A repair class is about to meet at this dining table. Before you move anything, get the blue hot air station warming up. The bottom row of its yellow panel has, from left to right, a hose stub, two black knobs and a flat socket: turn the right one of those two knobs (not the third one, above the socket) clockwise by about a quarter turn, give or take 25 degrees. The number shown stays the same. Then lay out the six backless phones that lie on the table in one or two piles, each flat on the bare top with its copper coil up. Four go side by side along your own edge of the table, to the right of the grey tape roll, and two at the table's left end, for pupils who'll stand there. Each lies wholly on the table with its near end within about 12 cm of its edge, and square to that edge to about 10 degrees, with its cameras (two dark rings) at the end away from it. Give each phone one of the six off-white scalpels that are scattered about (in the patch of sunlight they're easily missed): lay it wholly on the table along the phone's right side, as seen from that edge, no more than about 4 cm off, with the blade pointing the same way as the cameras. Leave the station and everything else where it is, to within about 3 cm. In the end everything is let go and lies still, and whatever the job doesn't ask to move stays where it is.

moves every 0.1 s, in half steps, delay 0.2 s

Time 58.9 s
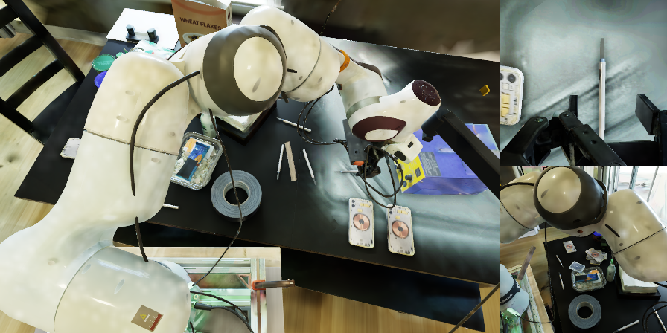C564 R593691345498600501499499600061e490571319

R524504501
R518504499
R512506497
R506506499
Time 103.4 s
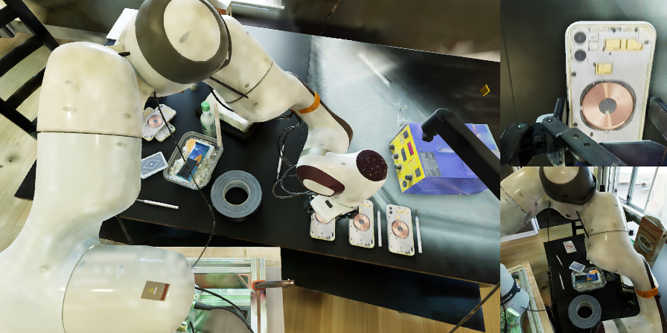C564 R564703306500600499599500483086e471567326

R497502500
R497504500
R497504500
R497504500
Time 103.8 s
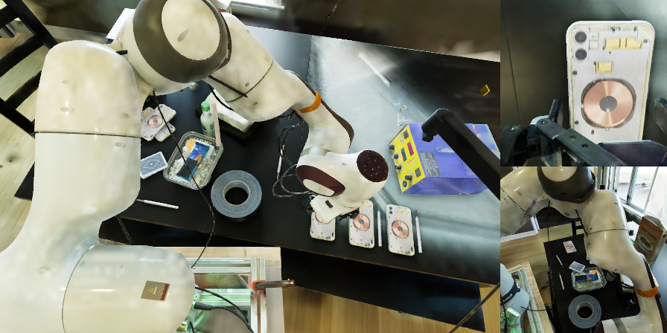C564 R563702307500600500598500483089e470566325

R499504502
R500504500
R500484500
R500464500
R494440534500492500491
R486420567499486502491
R475428615499476502481
R468442647499468502488
R468464660499464502484
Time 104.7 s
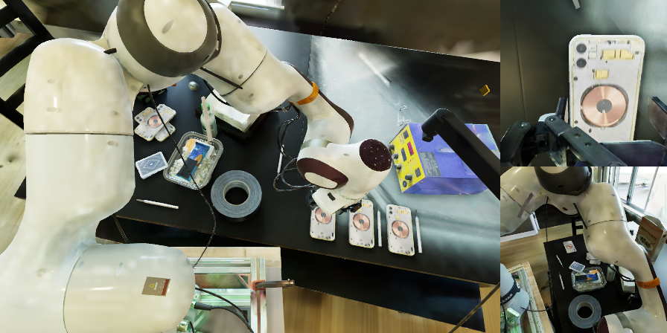C564 R563696312501600500599499486078e467563325

R475478660498462503493
R487492639496462502494
R494502619496464502500
R504514581494470501500
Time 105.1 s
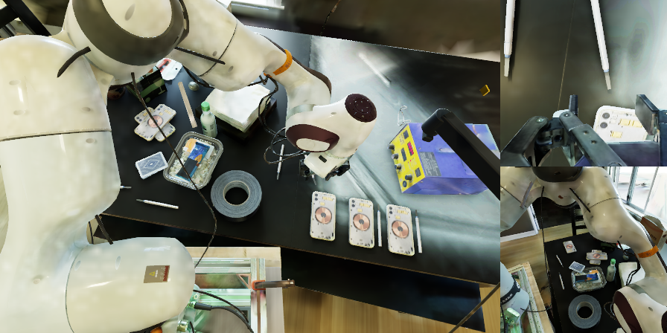C564 R557689336501600502600499504060e458560325

R509522547493478500500
R514524518493484500500
R516522502493488500500
R518518496493490500500
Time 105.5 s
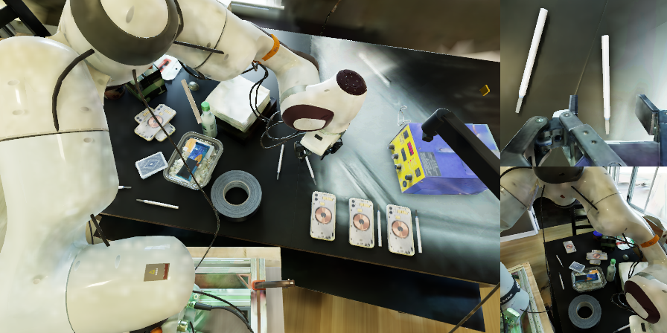C564 R555689350500600503599499516060e456561325

R518514496494492501500
R517512498494492501500
R517512498494492501500
R514510498496494502500
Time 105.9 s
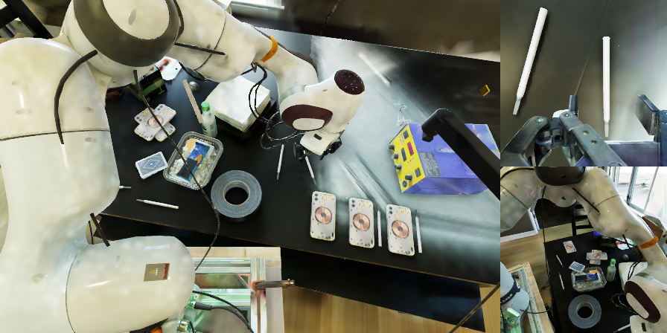C564 R555690350500600502599499517060e456563326

R511510499
R506506499
hold
hold
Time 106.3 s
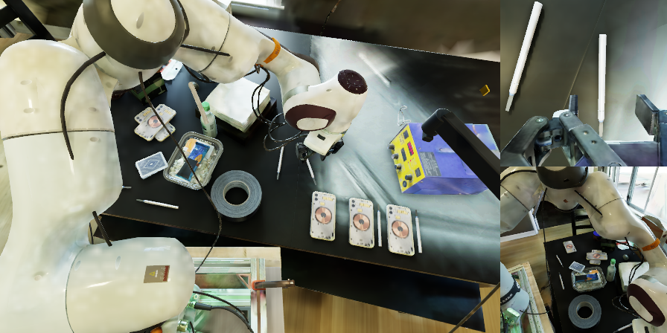C564 R557691350500600500598500520060e457564327

R496498502
R496498502
R496496499
R496496499
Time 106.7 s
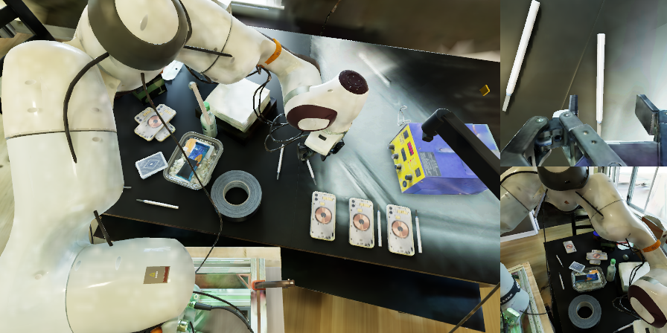C564 R557692350500600500598500520060e458565327

R496496499
R496496499
R496496499
R496496499
R496510499
R495524496
R495536496
R499542494
R508540493501500496500
R514538495
R517536498502500494500
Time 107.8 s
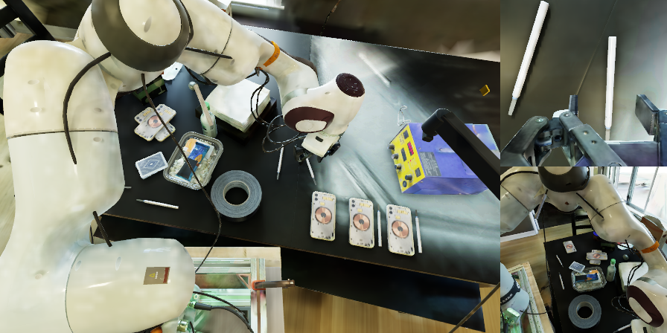C564 R555695350498600499598503521060e458566327

R517530501
R519528502
R520528503504500495500
R521530506504500495500
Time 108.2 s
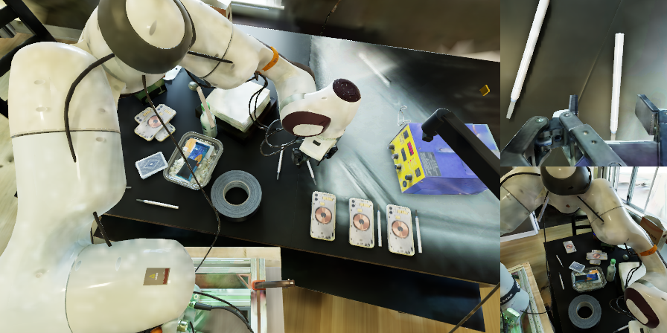C564 R554698349498600498598503521060e459567328

R521526506504500495500
R524522505502500494500
R522518504502500494500
R521516506502500494500
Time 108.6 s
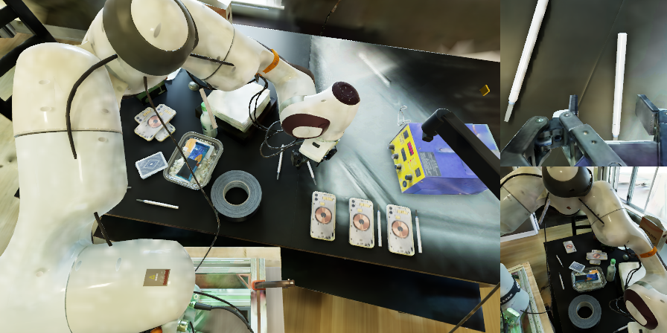C564 R554700349497600498598503521060e459568328

R521514506502500494500
R521514506502500494500
R518514503
R512512501
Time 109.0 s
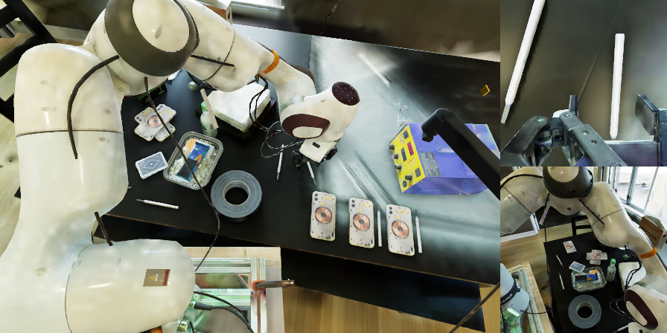C564 R555700349498600499598502521060e459569328

R507506500
hold
hold
R499496502
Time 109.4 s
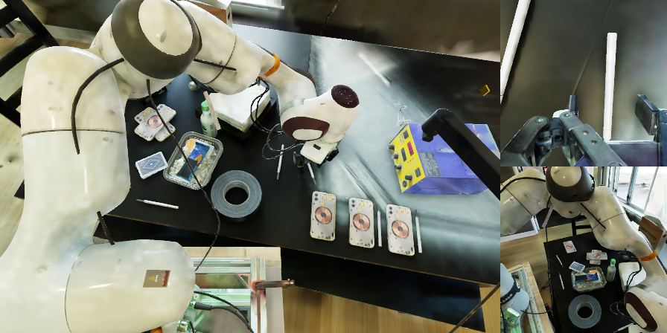C564 R557702349500600499598500521060e460571329

R497496500
R497496500
R497496500
R497496500
R497496500
R497496500
R497496500
R497496500502500501460
R497496500502500501460
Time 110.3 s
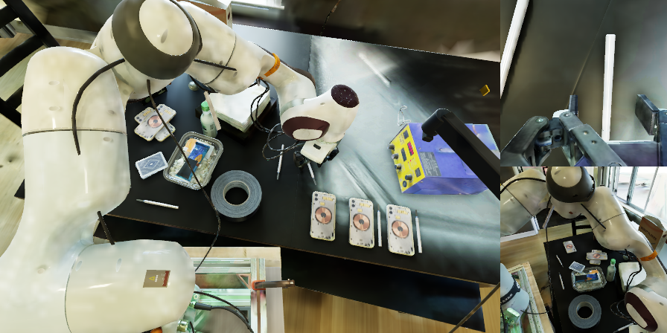C564 R557702349500600499598500521060e460572329

R497496500502500501460
R498496499502500501460
R495498496502500501463
R496500495500500500472
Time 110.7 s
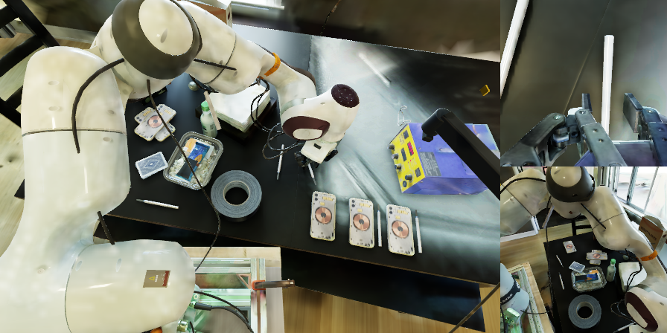C564 R557702350500600499598500521033e460571329

R496500495500500500482
R496502495500500500491
R496502495500500500493
R496502495500500500493
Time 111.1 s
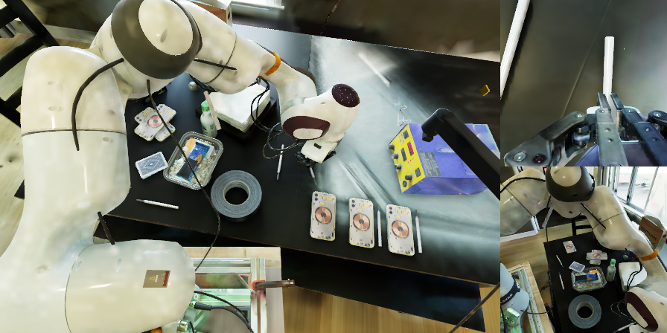C564 R557702350500600500598500521008e460571329

R496500495500500500493
R495500496
R497500498
hold
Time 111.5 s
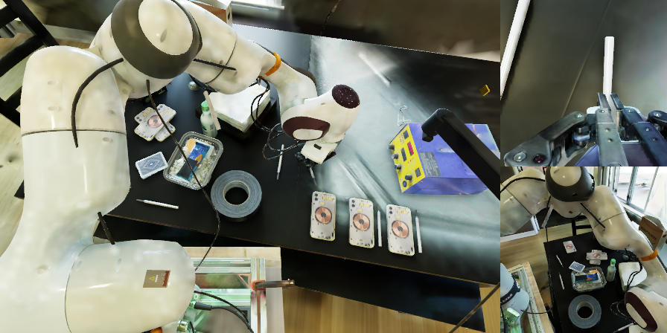C564 R557702349500600500598500521008e460571329

hold
R499492502
R499482502
R502464494500480500493
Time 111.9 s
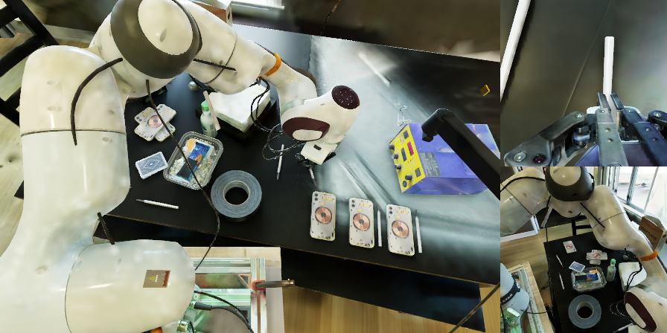C564 R557702349500600500598500521008e460570328

R505446486500460500493
R517442465498428499493
R523444447497404500493
R527456432497388500493
R532466426497382500493
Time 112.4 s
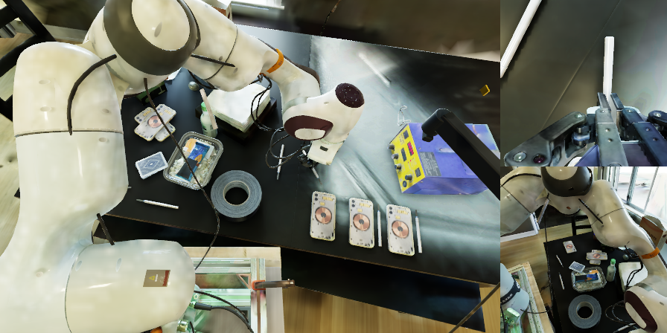C564 R558697347501600501590499543008e460567327

R535476421499380502493
R536480424499380502493
R536486427499378502493
R536488430499378502493
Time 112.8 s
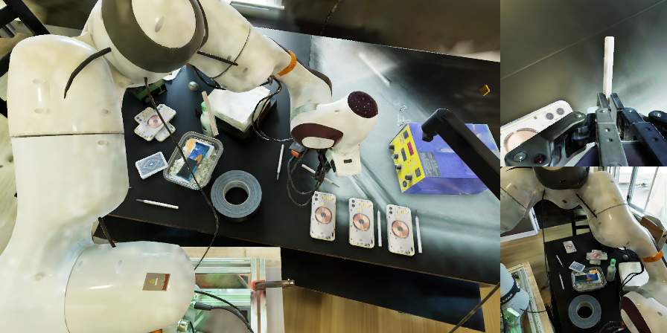C564 R562693336501600500551499586008e464561324

R537490432499376502493
R537490432499378502493
R540492432499378502493
R541494430499378502493e569466452
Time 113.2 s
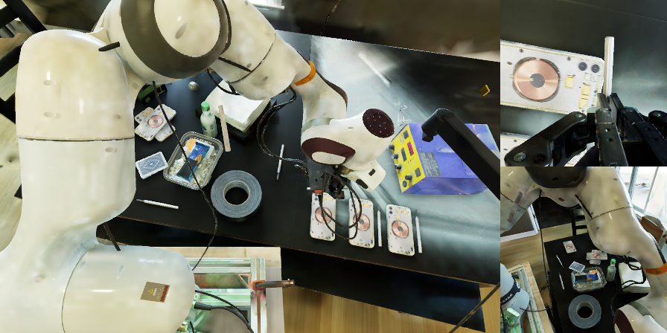C564 R567693324500600500490500600008e472557320

R541496430500378500493e571468451
R540498428500378500493
R538500434502382501493
R536502437500386500493
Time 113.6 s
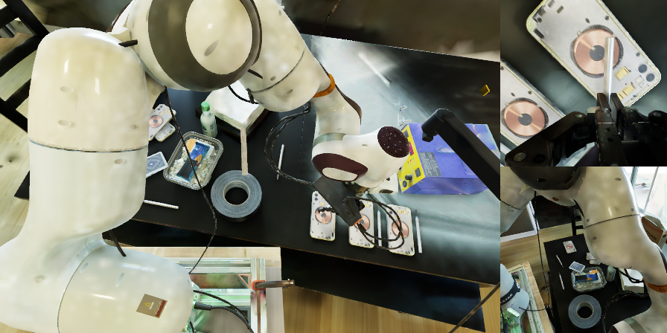C564 R572693313500600500433500575008e481553315

R527506455500410500493
R520508470500434500493
R512516484497460500493
R510522493497478500493
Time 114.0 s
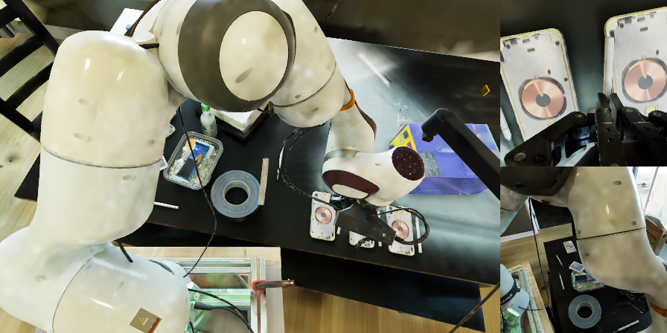C564 R576694305500600501405500530008e489551310

R509526494496490499493
R513526493
R516524489
R518522486
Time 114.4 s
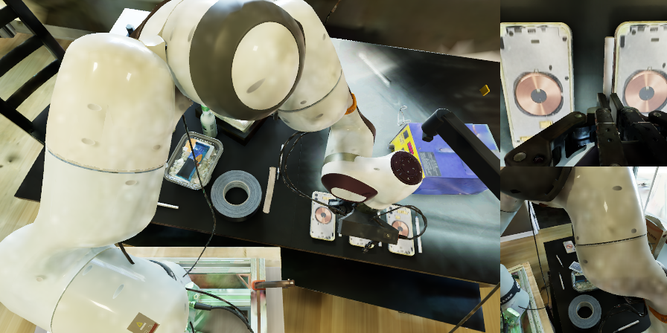C564 R575696305500600502402499517008e491551308

R519518485
R522518484
R522516484
R521516486
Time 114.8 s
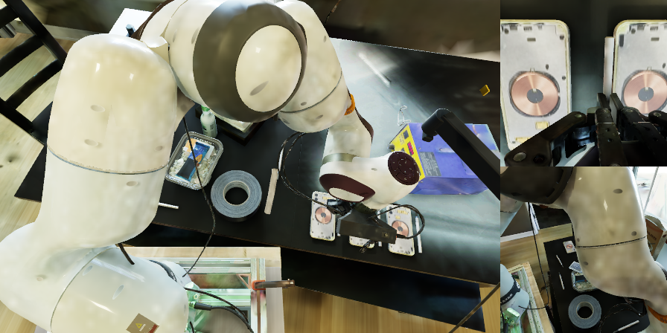C564 R575697305499600502401499517008e491551308

R521516486
R521514489
R518512493
R511508499
R504502501
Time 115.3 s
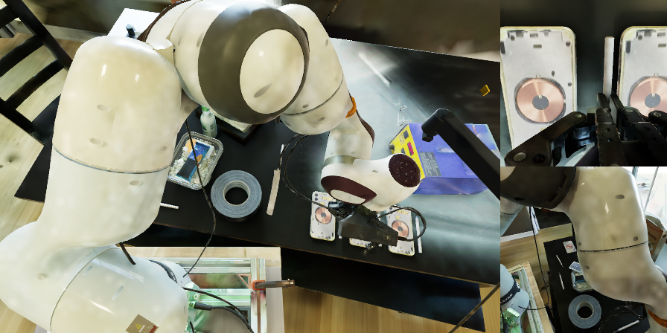C564 R576699303500600500401500517008e492553309

hold
R498496503
R496494502
R494494501
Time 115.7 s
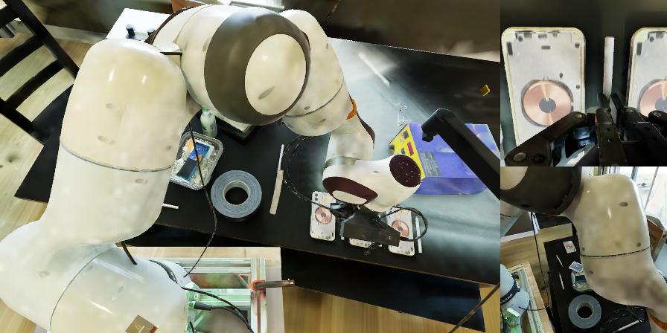C564 R578700303501600499401501516008e493555309

R494496501
R494496501
R494496501
R494496501
R494496501
R494500501
R493504502
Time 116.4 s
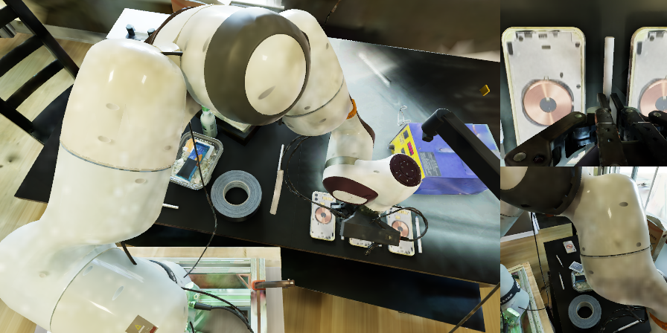C564 R578700303501600499401501517008e493555310

R494506501
R494510501
R497508500502500501514
R497508500502500501513
R498508499502500501513
R498506499
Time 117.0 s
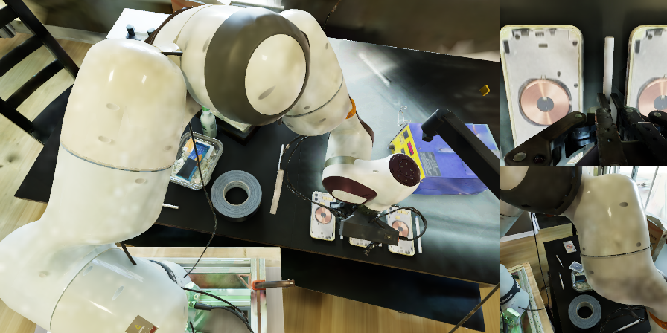C564 R578700304500600499401500517012e493555310

R500506497
R500506497
R501504498
hold
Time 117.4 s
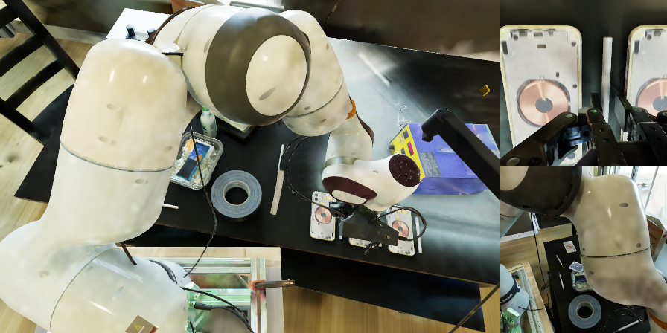C564 R577701303500600500401500517021e493555309

hold
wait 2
R496480505
R490458507
R451424525500502500500
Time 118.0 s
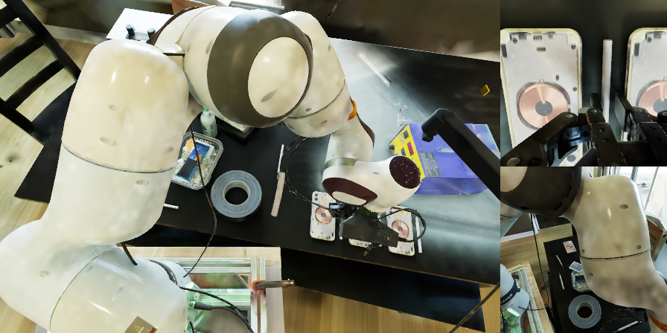C564 R577701303499600500401499517021e493554309

R411392540
R360384564500506500506
R321388582499508502506
R299406588499512502513
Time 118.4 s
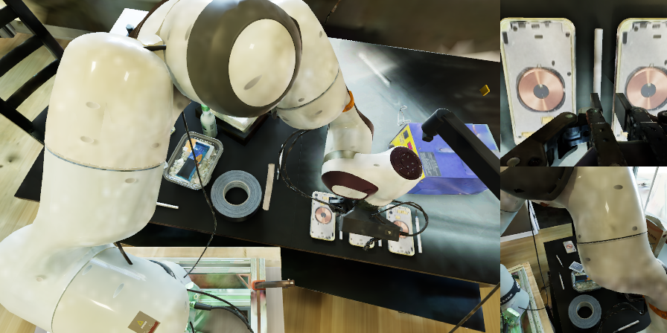C564 R574694307500600500401500517022e487550309

R294422584497512500509
R298434579498514499516
R304442574500516497509
R308448572500518497515
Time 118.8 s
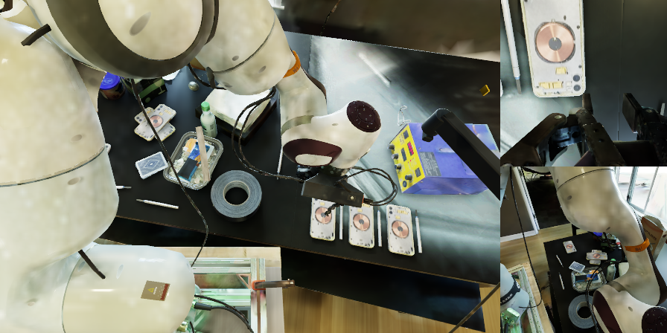C564 R548681324499600500402499520038e467536305

R312452570501518498509
R312456570501518498516
R314460569501518498509
R315464567502518497515
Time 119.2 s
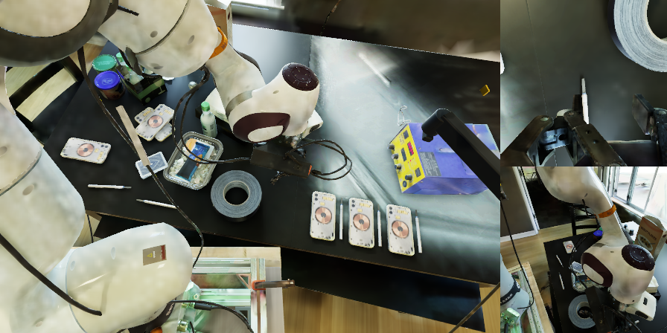C564 R517674340499600499404499527057e448527296

R316468566502518497509
R317474564502520497516
R320476564501520496509
R323480566500518497514
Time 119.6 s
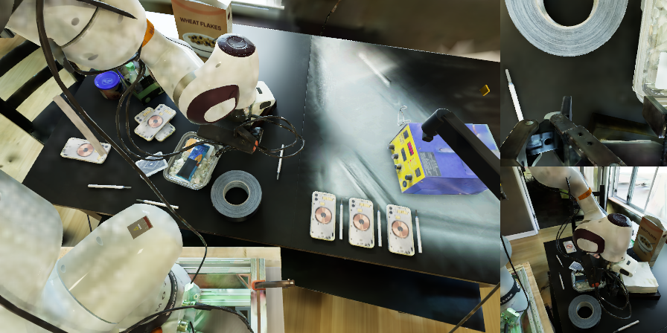C564 R491670351499600500406499533074e438523288

R325482570500518497507e438508475
R331488579498518496506e428522492
R334496585496518495500
R341516592496516492500
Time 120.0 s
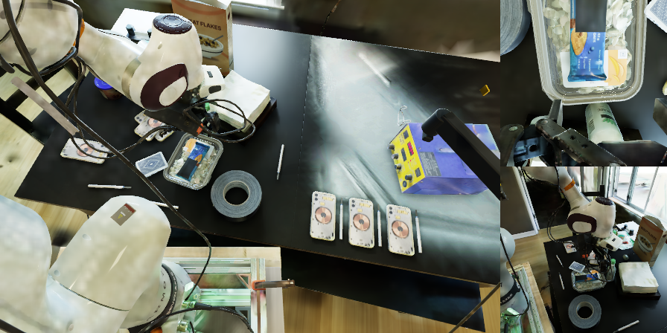C564 R462667362497600501408497540089e429523282

R348534600497516490500
R369572609497516490500
R392604614496516489500
R431628600496514489500
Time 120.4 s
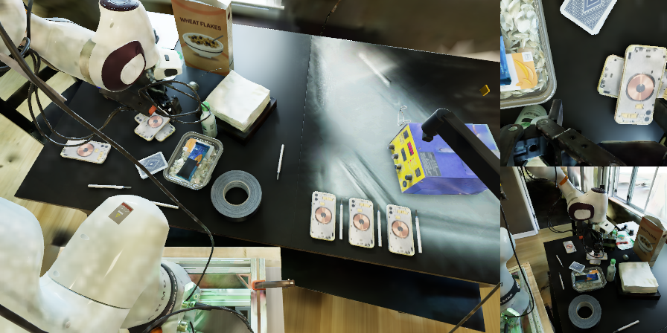C564 R434667374495600501411495545089e419529285

R460638588496512489500
R484616561497508490500
R494588541498506493500
R497548528500506497500
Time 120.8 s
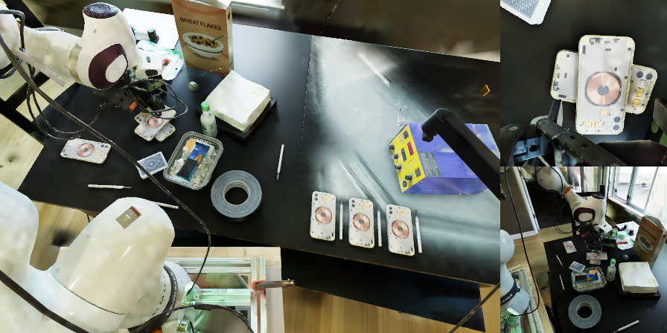C564 R421682387498600500413498548089e407543295

R497520520
R495504516
R496498512
R497500508
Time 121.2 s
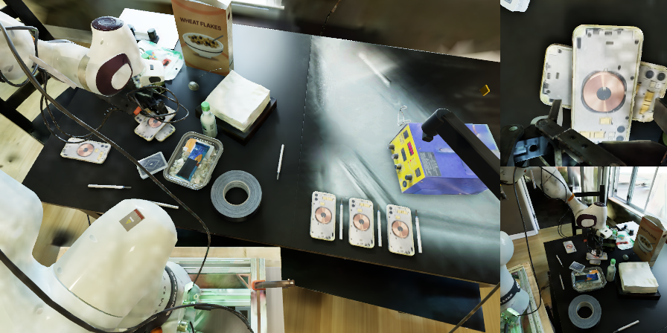C564 R421691390500600500413500549089e404552300

R498502503
hold
hold
hold
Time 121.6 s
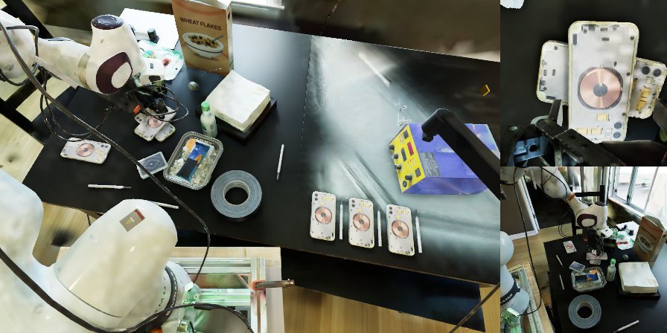C564 R421690391499600500413499550089e404552300

hold
hold
hold
hold
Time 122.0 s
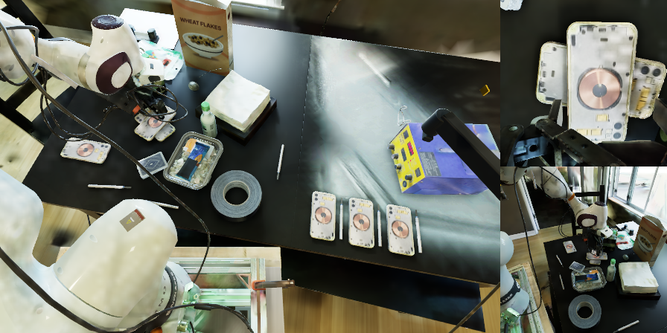C564 R420691391499600500414499551089e404552300

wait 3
R498512499
R498526496
R500538497
R502542501501500498500
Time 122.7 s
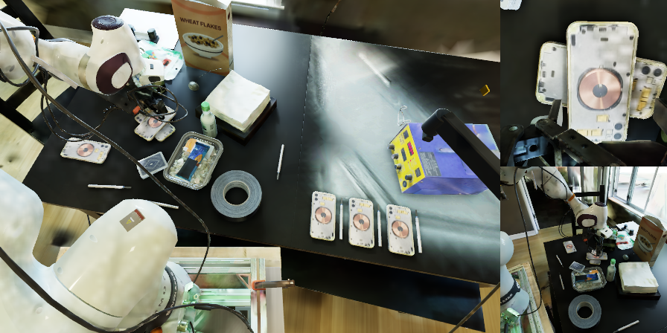C564 R420691391499600500414500551089e403553301

R504538505
R506532509
R506526509
R504518511
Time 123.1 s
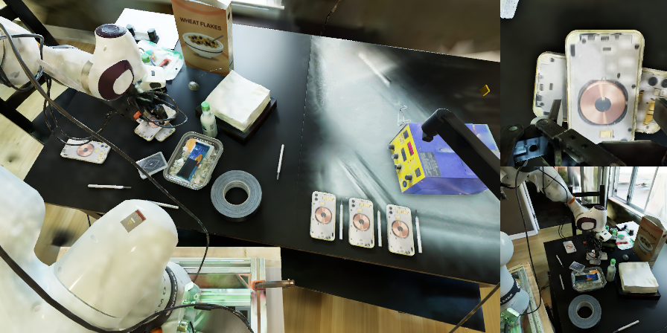C564 R420697389499600498415500552089e402556302

R504516511
R504516511
R506516509
R506512509
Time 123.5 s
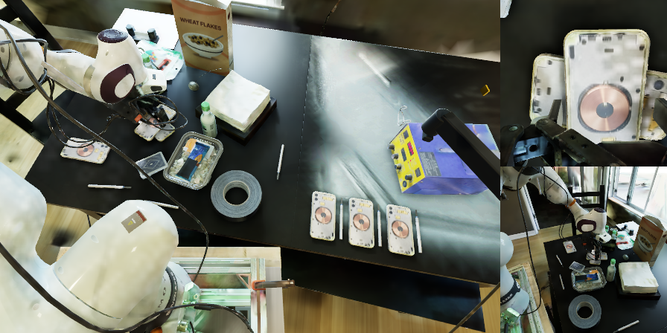C564 R420700389499600498415501553089e402558304

R507508508
R504504508
R504500508
R504500508
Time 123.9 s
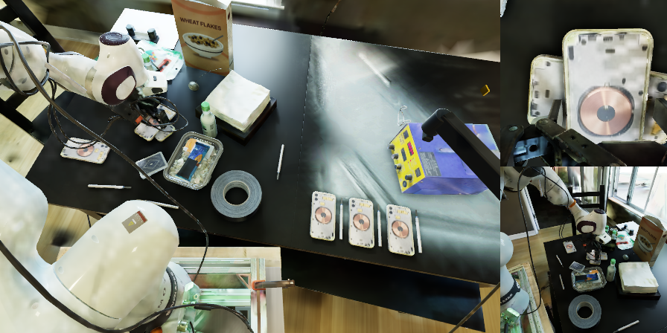C564 R420702390500600498415501553089e402559304

R504500508
R504500505
R503500502
hold
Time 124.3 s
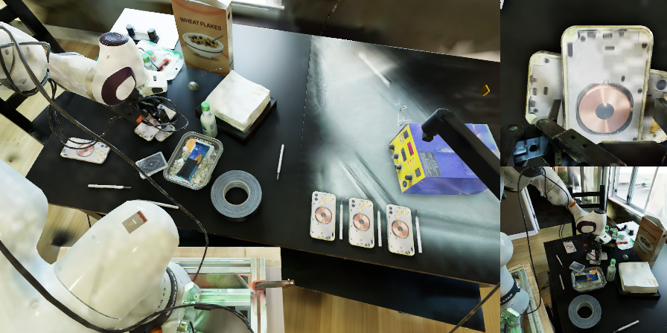C564 R420702390500600500415500552089e402559304

hold
hold
hold
hold
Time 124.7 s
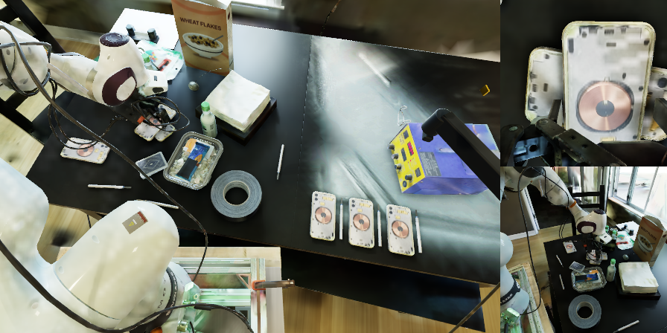C564 R420702391500600500414500551089e402559305

R500500497498502499460
R500498497498502499460
R500500497498502499460
R500498497498502499460
R501498496498502499460
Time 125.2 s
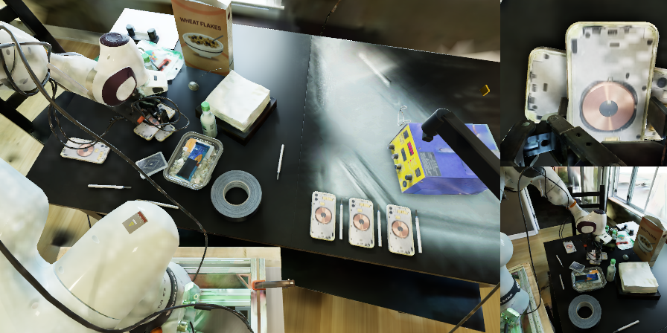C564 R420702391500600500414500551076e402559305

R501496496498502499460
R501496496
R501496496
R501496496
R501496496
R498478496
R496458495
R455442476498522499490
R412428453497542500490
